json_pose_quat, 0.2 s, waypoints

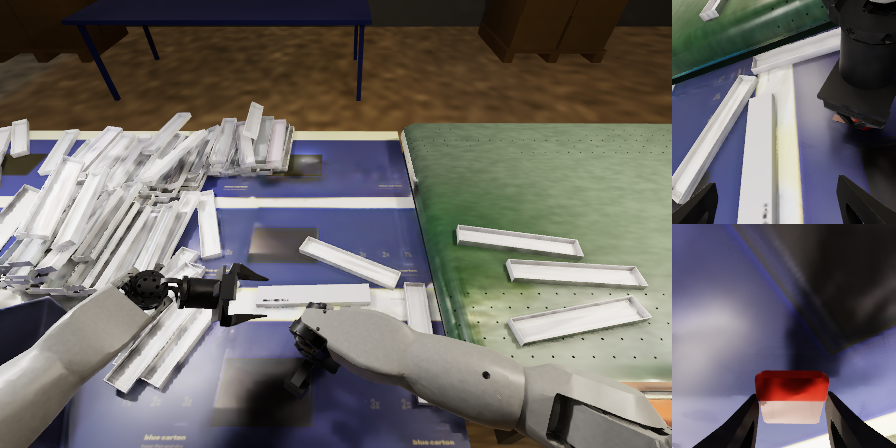R 452 78 44, 14 -9 -99, 57 82 0, 41. L 520 213 182, 20 -87 -46, -92 -1 -39, 72. Base. Camera 156 59 786, 69 0 -73, 0 -100 0
{"right": {"position": [0.452, 0.078, 0.044], "rotation": [0.081, 0.297, 0.951, -0.024], "gripper": 0.041}, "left": {"position": [0.520, 0.213, 0.182], "rotation": [0.226, 0.532, -0.668, 0.469], "gripper": 0.072}, "base": [0.000, 0.000, 0.000]}

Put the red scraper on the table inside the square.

{"right": {"position": [0.446, 0.091, 0.030], "rotation": [0.075, 0.302, 0.950, -0.029], "gripper": 0.036}, "left": {"position": [0.509, 0.229, 0.190], "rotation": [0.237, 0.517, -0.658, 0.494]}, "base": [0.000, 0.000, 0.001]}
